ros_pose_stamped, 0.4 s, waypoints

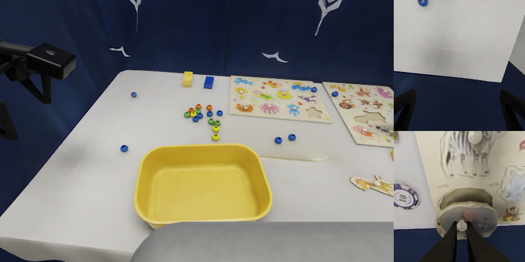R 400 -536 50, -3 -13 -99, 98 -19 -1, 10. L 304 341 179, -4 0 -100, -100 -1 4, 90. Base. Camera 61 61 390, 70 0 -72, 0 -100 0
right_pose: {position: {x: 0.4003, y: -0.5362, z: 0.0497}, orientation: {x: 0.768, y: 0.636, z: -0.056, w: 0.041}}
right_gripper: {position: 0.0103}
left_pose: {position: {x: 0.3043, y: 0.3408, z: 0.1794}, orientation: {x: 0.709, y: -0.705, z: -0.011, w: 0.014}}
left_gripper: {position: 0.0896}
base: {forward: 0.0000, left: 0.0000, turn_left: 0.000}

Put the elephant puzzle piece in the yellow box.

right_pose: {position: {x: 0.4045, y: -0.5376, z: 0.0674}, orientation: {x: 0.770, y: 0.634, z: -0.047, w: 0.050}}
right_gripper: {position: 0.0000}
left_pose: {position: {x: 0.3044, y: 0.3409, z: 0.1796}, orientation: {x: 0.709, y: -0.705, z: -0.011, w: 0.013}}
base: {forward: -0.0001, left: -0.0001, turn_left: 0.000}
